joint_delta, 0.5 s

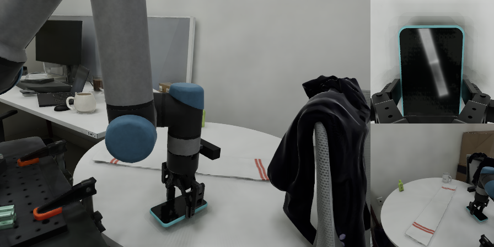R joints -271 -49 134 -174 -90 -34, 131 -416 26, 0 0 -100, -84 -54 0, 68. Camera -388 -354 423, 94 -11 -33, -10 -99 6

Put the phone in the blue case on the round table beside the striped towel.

R500518496486500500460
